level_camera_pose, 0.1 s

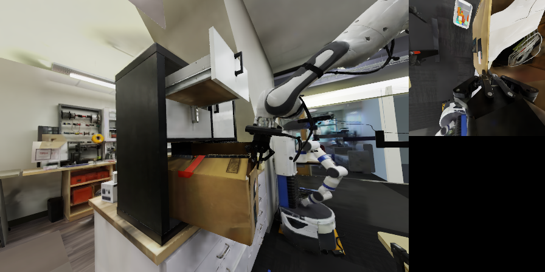R 235 120 602, -21 97 9, -85 -22 48, 10. Camera 370, 0 -5 100, 100 5 0
R559530401479597509415478548010

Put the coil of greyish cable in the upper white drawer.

R552525401476596515418472550000
